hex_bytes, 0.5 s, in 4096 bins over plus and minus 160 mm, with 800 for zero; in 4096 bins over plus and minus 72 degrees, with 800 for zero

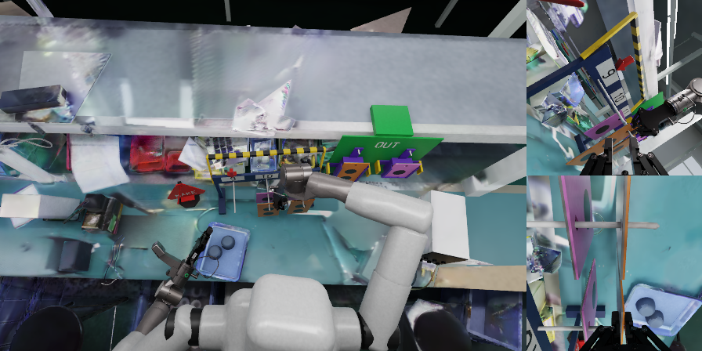R 61 1002 316, -19 98 -1, 9 0 -100, 5. L -182 1029 216, 53 -26 81, 24 -87 -44, 20. Camera 1222, 2 92 39, 100 -2 0

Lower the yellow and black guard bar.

7AD7DE59880F75C8E9C3E800800800800800800B7D
